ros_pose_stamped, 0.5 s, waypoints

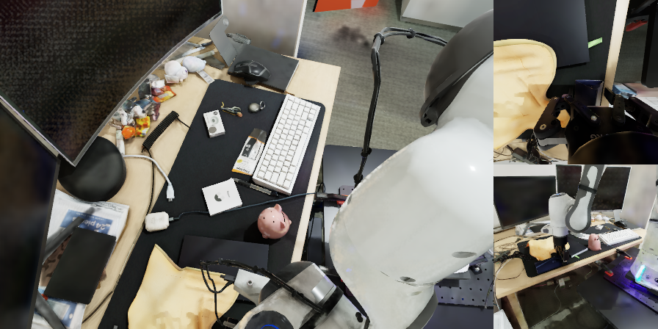R 370 238 17, 1 0 -100, -97 23 -1, 77. Camera 396 226 839, 3 -46 -89, -100 -6 0
pose: {position: {x: 0.3699, y: 0.2381, z: 0.0169}, orientation: {x: -0.622, y: 0.783, z: -0.003, w: 0.001}}
gripper: {position: 0.0771}

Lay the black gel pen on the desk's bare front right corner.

pose: {position: {x: 0.3717, y: 0.2177, z: 0.1179}, orientation: {x: -0.625, y: 0.780, z: -0.002, w: 0.000}}
gripper: {position: 0.0334}
